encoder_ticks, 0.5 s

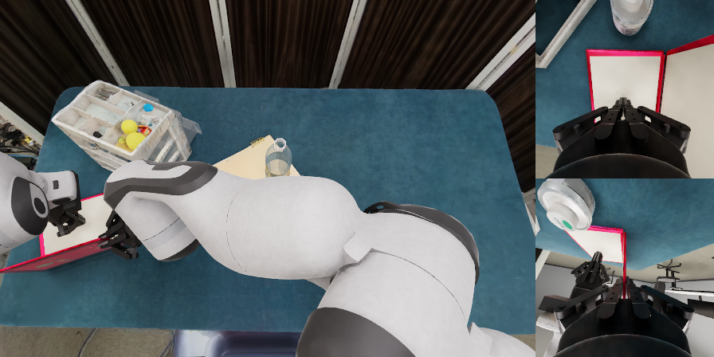R joints 12 40 41 -112 83 152 -12, 372 338 121, -20 85 -49, -94 -30 -13, 5. L joints 21 20 5 -135 -3 151 54, 442 461 36, -6 -3 -100, -95 -31 7, 2. Camera 237 -28 856, 35 -1 -93, -2 -100 0
2187,2504,2512,773,2987,3781,1910,5,2282,2278,2100,507,2016,3771,2667,2

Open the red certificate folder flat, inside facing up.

2178,2507,2517,763,3002,3784,1872,0,2285,2312,2095,519,2009,3805,2671,0
